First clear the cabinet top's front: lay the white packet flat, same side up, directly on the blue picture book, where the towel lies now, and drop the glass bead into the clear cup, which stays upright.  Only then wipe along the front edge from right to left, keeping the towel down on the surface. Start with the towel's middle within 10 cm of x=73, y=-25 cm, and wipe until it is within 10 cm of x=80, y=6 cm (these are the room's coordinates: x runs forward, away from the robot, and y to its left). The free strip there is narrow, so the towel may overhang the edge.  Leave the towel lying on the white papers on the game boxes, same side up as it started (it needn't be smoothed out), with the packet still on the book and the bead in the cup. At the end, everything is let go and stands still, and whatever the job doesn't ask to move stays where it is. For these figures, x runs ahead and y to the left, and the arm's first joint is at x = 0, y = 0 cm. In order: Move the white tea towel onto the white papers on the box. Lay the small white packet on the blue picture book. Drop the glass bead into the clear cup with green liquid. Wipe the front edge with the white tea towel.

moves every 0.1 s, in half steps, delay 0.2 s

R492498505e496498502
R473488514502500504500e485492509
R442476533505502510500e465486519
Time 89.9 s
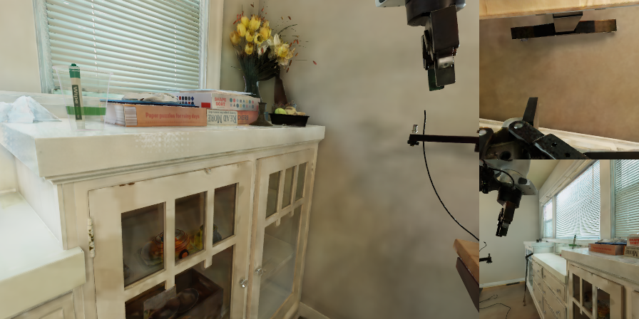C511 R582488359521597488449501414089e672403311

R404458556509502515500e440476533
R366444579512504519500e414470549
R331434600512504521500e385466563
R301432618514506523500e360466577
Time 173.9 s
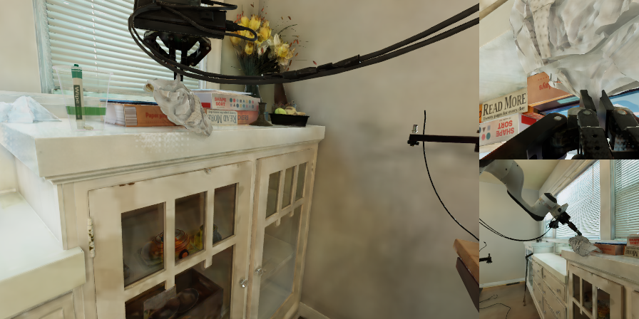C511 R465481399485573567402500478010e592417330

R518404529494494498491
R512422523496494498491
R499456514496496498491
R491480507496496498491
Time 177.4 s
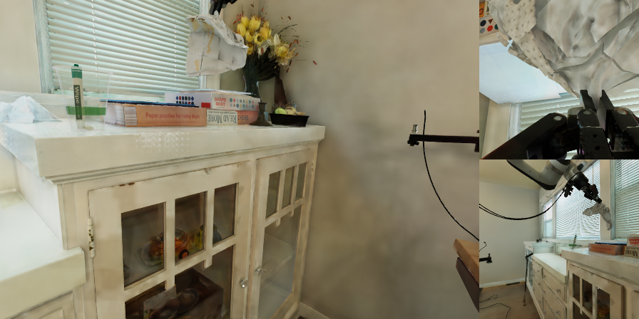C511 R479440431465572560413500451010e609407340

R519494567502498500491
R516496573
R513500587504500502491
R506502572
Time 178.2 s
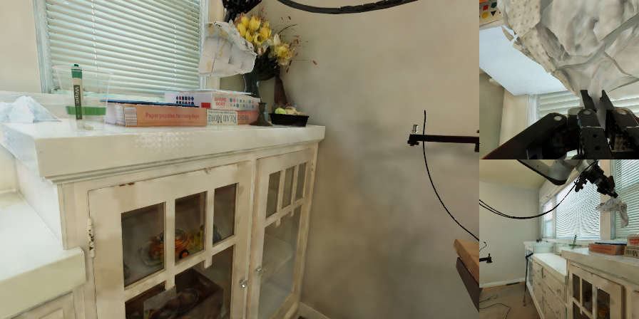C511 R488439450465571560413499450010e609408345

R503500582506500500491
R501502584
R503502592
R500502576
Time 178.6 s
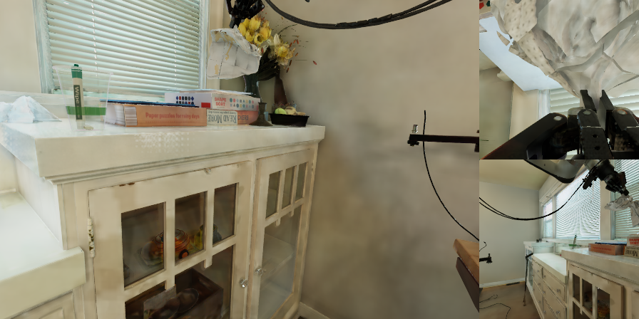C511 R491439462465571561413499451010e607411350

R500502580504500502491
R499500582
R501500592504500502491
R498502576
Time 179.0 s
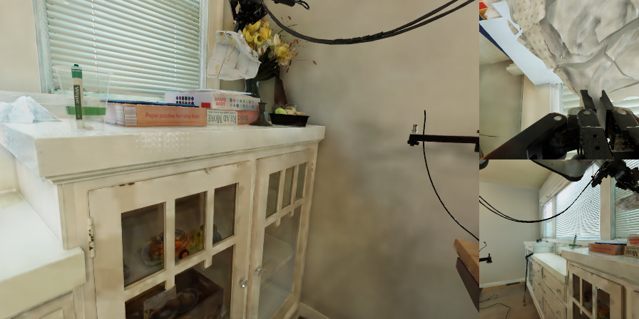C511 R494439473465571562413499451010e605415355

R498504578506500500491
R496504581
R499502590504498502491
R498504572
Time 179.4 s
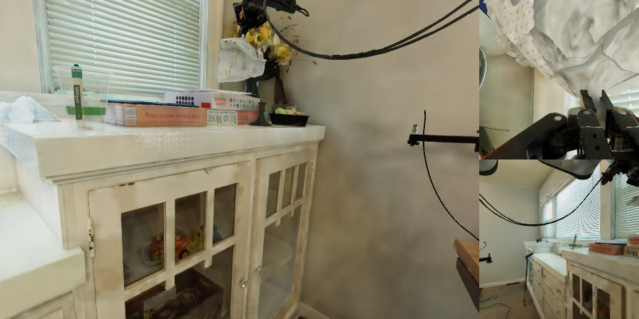C511 R497438485464569563412499452010e602420361

R502504578510500505491
R500504580515500509491
R501502588521498512491
R498504570517498511491
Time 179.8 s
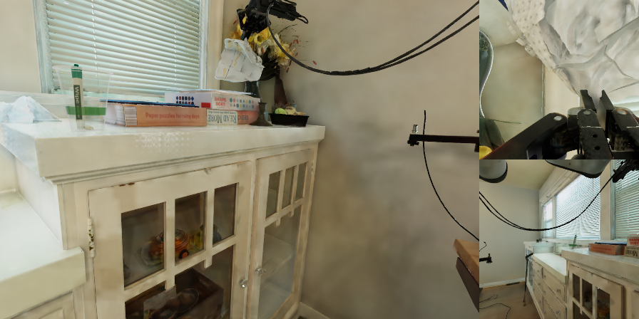C511 R499438497463566565412499452010e600426368

R500504574521498512491
R498502578525498516491
R496502573525498516491
R493522561519498513491
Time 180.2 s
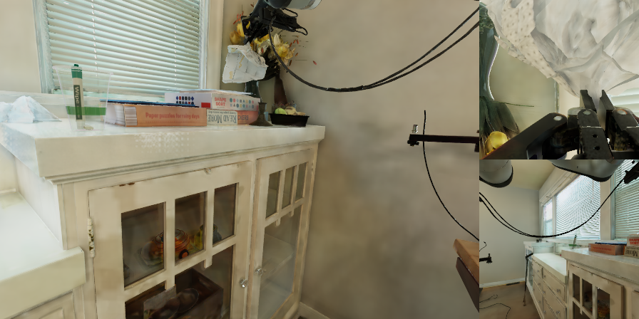C511 R502438508460557571412498452010e600431373

R486538545515498509491
R469558516504498502491
R457570495496496496491
R441564471492496495491
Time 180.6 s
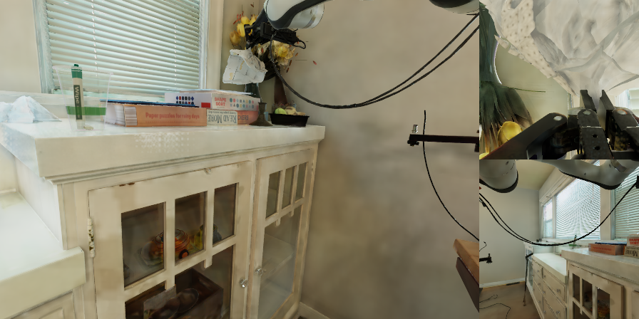C511 R504441518457548576412497453010e600436377

R432554451489496493491
R425544438487498493491
R424536430487500493491
R428532429490502495491
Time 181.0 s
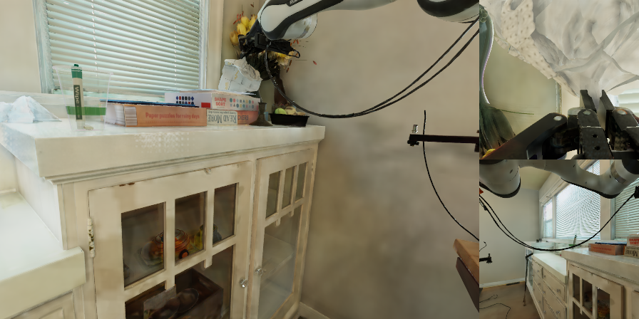C511 R498450515456552574413497451010e598439377

R432532433491502493491
R437534437493504493491
R439536439495504492491
R439536439496506494491
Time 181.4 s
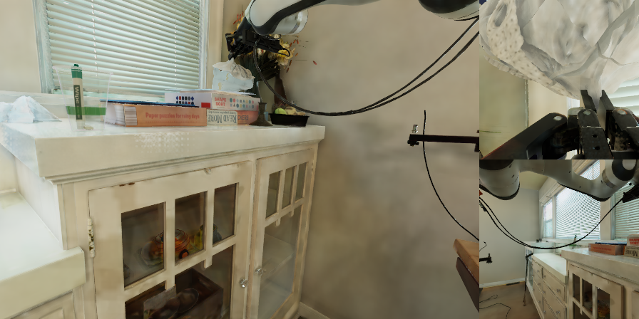C511 R487453504455557569414495449010e594439374

R439536439498506494491
R446538446498506494491
R452538454500504494491
R477548484500506494491
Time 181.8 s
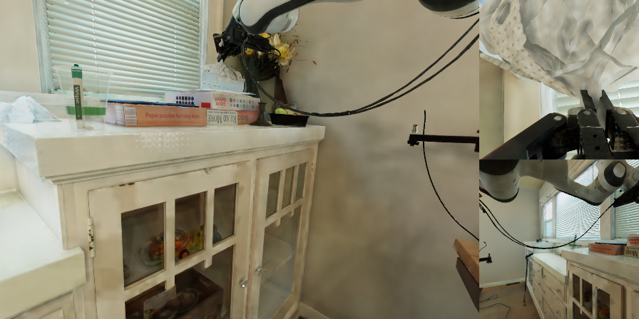C511 R477458495455559567415494448010e590440371

R499556508499506492491
R507546517502506494491
R512544525502506494491
R512540525504506496491
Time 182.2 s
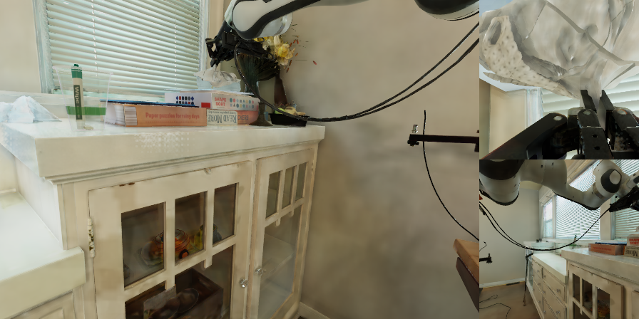C511 R474463491456561566415494448010e588441370

R510536525504504496491
R506534522
R504530520
R499524516
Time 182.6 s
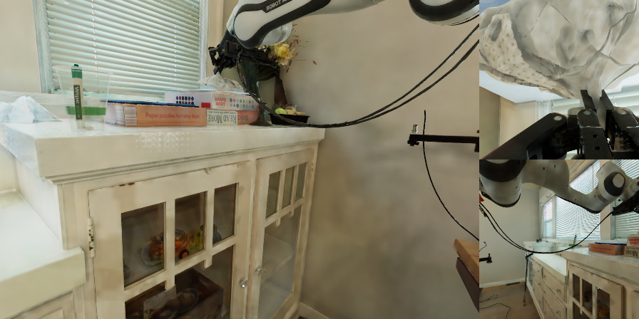C511 R476469495458562566414495450010e588443371

R497522512
R497522512
R497522512
R497522510
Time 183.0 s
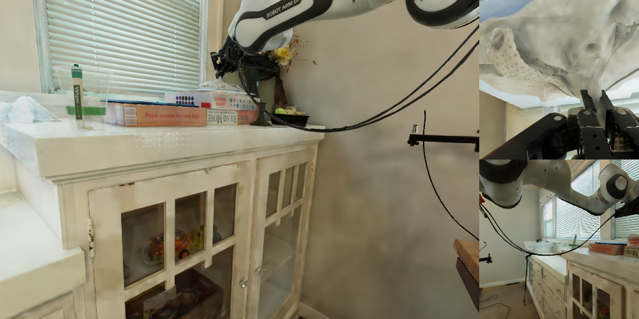C511 R478472497459562566413495450010e588444372

R495516508
R492512505
R490510501
R490508499
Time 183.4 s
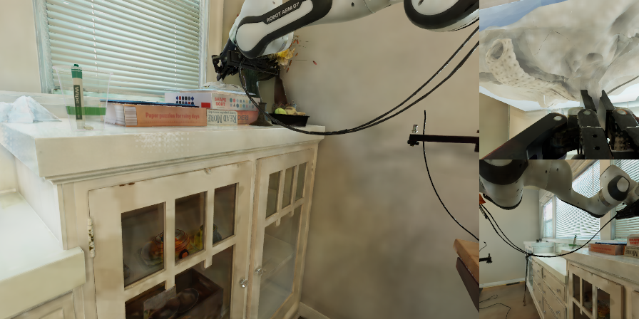C511 R479474499459562567413496451010e589445373

R490508499
R490508499
R492506499
R494502498
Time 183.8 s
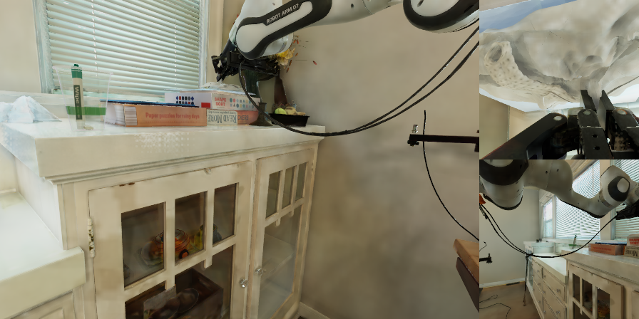C511 R478474499459562567413496450010e588446373

R496500498
hold
hold
hold
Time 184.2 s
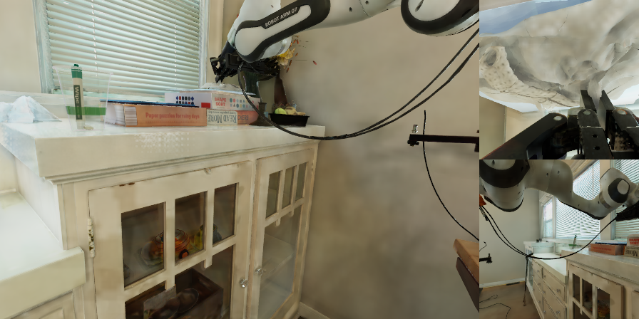C511 R477475499459561567414497450010e588447373

hold
hold
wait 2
R502500500498502500529
R502500500498502500529
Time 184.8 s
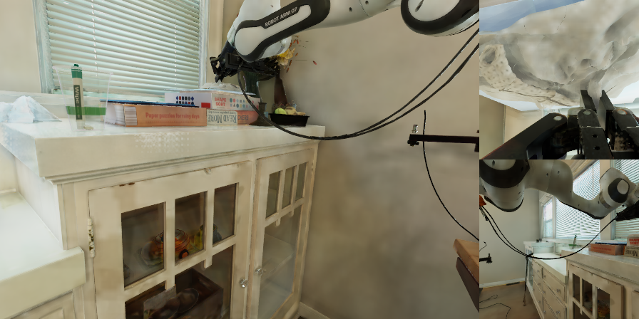C511 R477475499459561567414497450010e588447373

R502500500498502500528
R502500500500500500519
R502500500500500500511
hold
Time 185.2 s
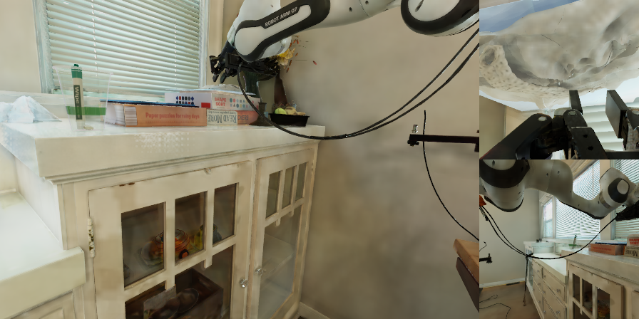C511 R477475499459561567413497450032e588447373

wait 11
R503494492498500498500e502488494
R512472475496502496500e509460481
R526444448491506493500e519422460
R547418416485508489500e535380435
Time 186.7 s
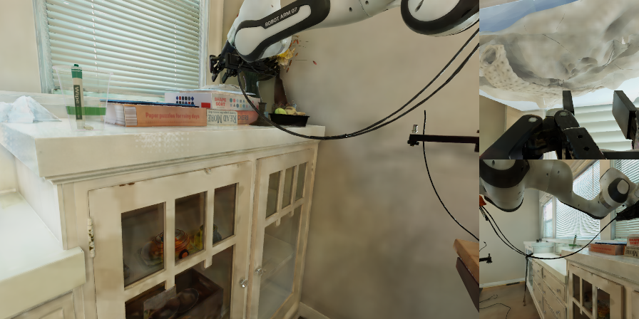C511 R477474499459561568413497450039e588445372

R571402386479512486500e555348413
R592402364477512484500e574332400
R607416357475512484500e590338397
R606444367477510486500e593362406
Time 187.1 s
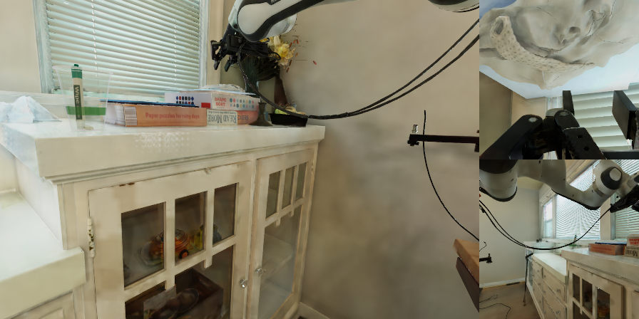C511 R481462491463565567412498453039e591435367

R590474393481506489500e578398428
R563498429485504491500e556436453
R537514457490502495500
R518516476494500496500
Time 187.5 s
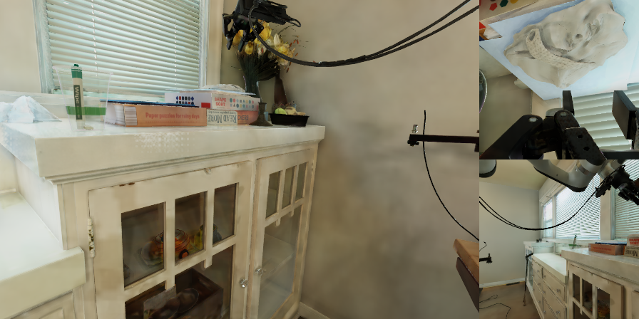C511 R493450475470572563409500458039e600418356

R507514483
R501506486
R499500486
R499496486
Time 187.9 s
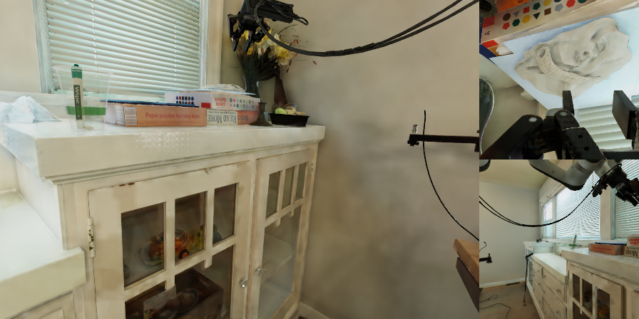C511 R496453473472574561409500459039e604415354

R499496490
R500496494
hold
hold
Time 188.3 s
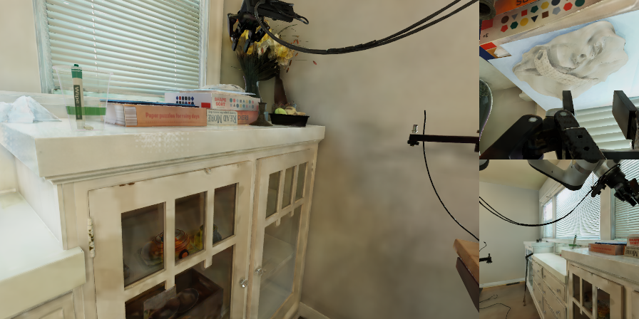C511 R496452471472574561409500458039e604414353

hold
hold
hold
hold
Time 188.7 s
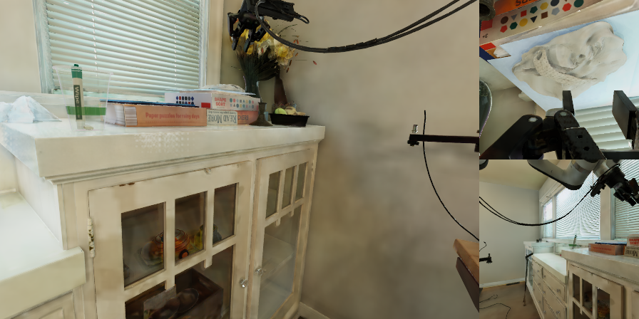C511 R496452471472574560409500458039e604414353

hold
hold
hold
hold
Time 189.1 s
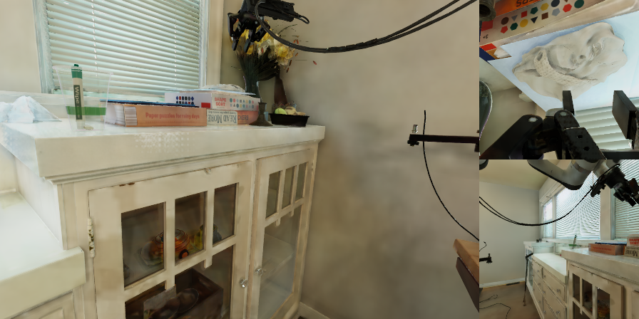C511 R496452471472575560409500458039e604414353

hold
hold
hold
hold
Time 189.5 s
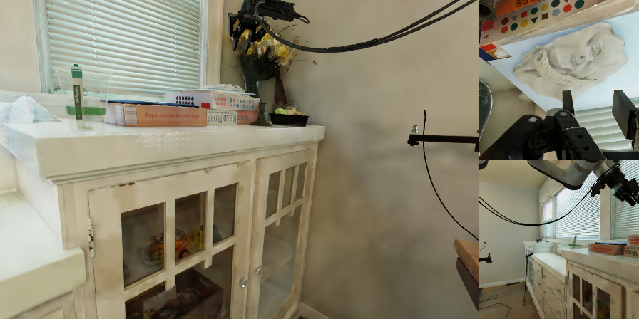C511 R496452471472575560409500458039e604414353

done
